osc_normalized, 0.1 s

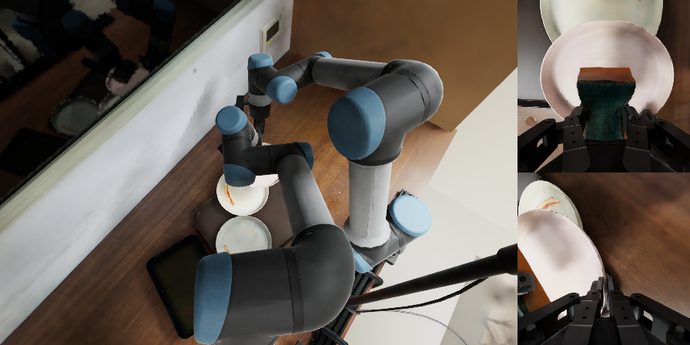R 525 -278 101, -23 35 -91, 51 -75 -42, 4. L 470 -200 152, -12 -28 -95, 96 -27 -4, 40. Camera 178 221 1065, 26 -37 -89, -82 -57 0

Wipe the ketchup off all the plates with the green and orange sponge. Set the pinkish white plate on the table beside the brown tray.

[-0.022, -0.080, -0.001, 0.000, 0.000, 0.000, 1.00, 0.018, 0.087, 0.012, 0.000, 0.000, 0.000, 1.00]
